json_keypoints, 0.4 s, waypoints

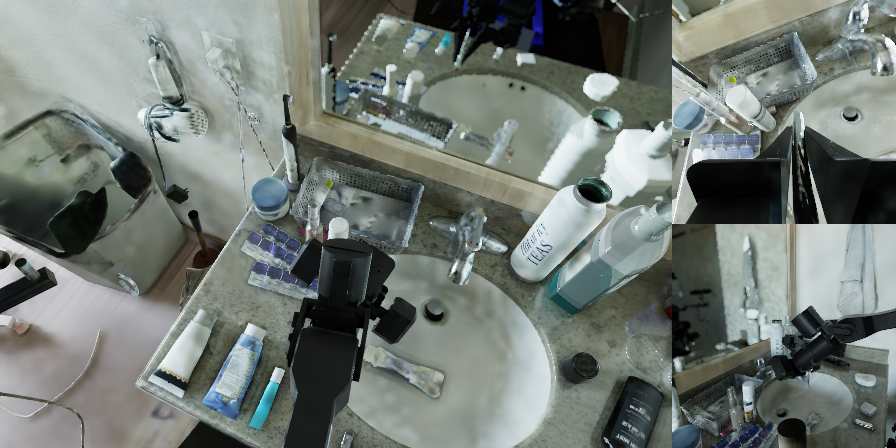R 430 78 132, 74 7 -67, -14 -96 -25, 9. Camera 153 1 755, 47 21 -86, 40 -92 0
{"arm": {"points": [341.0, 69.6, 212.0, 431.6, 92.0, 135.2, 427.7, 64.6, 128.0]}}

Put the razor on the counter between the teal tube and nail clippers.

{"arm": {"points": [232.0, 96.8, 154.6, 312.3, 120.5, 67.9, 310.2, 97.7, 62.8]}}
